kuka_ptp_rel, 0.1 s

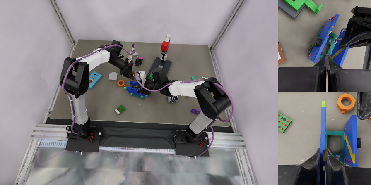R joints 39 94 44 11 -32 -23, 264 8 76, 18 83 -52, 98 -22 -1, 8. L joints -21 112 86 -45 51 33, 335 49 121, -9 -80 -59, -87 -22 43, 0. Camera -192 -1 869, 49 1 -87, 4 -100 2

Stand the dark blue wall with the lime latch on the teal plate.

R: GRIP(0.0)
L: PTP_REL {A1 0.15, A2 0.91, A3 0.15, A4 -0.01, A5 0.96, A6 1.40}
